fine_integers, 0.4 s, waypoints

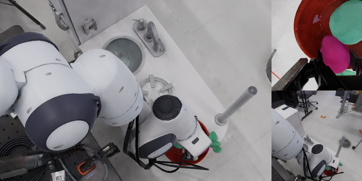R 598 -223 86, 21 -33 -92, 62 77 -13, 48. Camera 373 -220 1232, 13 21 -97, 85 -53 0
59787,-22345,8616,9047,26629,-3546,4755

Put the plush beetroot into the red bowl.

59576,-22436,8836,9154,26675,-3570,6447
